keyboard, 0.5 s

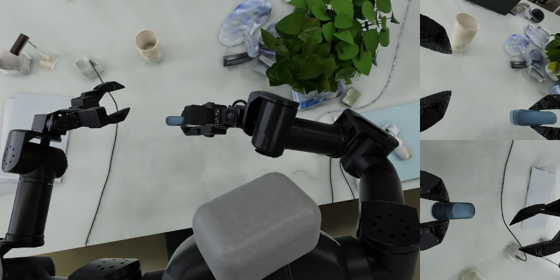R -78 955 225, -64 76 15, 3 -17 99, 28. L -257 954 296, 55 69 48, 16 47 -87, 60. Camera 1130, 0 98 17, 100 0 0

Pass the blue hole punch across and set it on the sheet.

R> x28 L> d95 r22 s68 k16 e12 l7
